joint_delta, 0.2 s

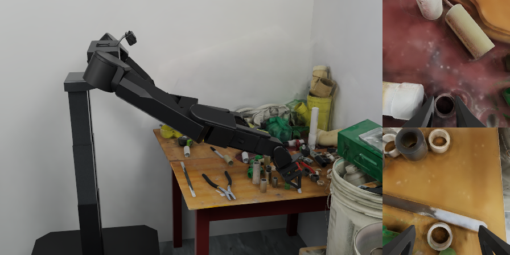R joints -62 21 68 -25 -70 0 40, 683 -310 26, 51 3 -86, 3 -100 -1, 66. L joints 44 2 -28 42 19 9 -50, 640 64 2, 54 -11 -84, -20 -98 0, 22. Camera 84 -1758 797, 13 93 -34, 99 -14 0

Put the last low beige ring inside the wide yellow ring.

R500500500500500500500501 L500500500500500500500495
